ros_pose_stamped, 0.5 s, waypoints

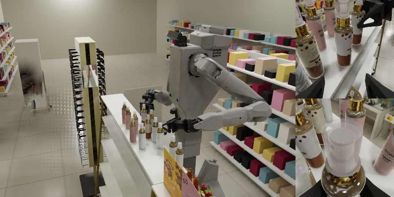R 412 109 85, 52 75 -40, 82 -57 -1, 40. L 340 314 92, 48 -83 -28, -86 -50 1, 56. Camera 959 1704 822, -32 -88 -34, -94 34 0
right_pose: {position: {x: 0.4116, y: 0.1091, z: 0.0849}, orientation: {x: -0.745, y: -0.384, z: -0.481, w: 0.258}}
right_gripper: {position: 0.0402}
left_pose: {position: {x: 0.3400, y: 0.3136, z: 0.0918}, orientation: {x: 0.694, y: -0.396, z: 0.520, w: 0.301}}
left_gripper: {position: 0.0561}

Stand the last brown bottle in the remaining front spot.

right_pose: {position: {x: 0.4152, y: 0.1087, z: 0.0839}, orientation: {x: -0.743, y: -0.383, z: -0.485, w: 0.257}}
right_gripper: {position: 0.0319}
left_pose: {position: {x: 0.3397, y: 0.3135, z: 0.0917}, orientation: {x: 0.694, y: -0.396, z: 0.520, w: 0.302}}
left_gripper: {position: 0.0570}
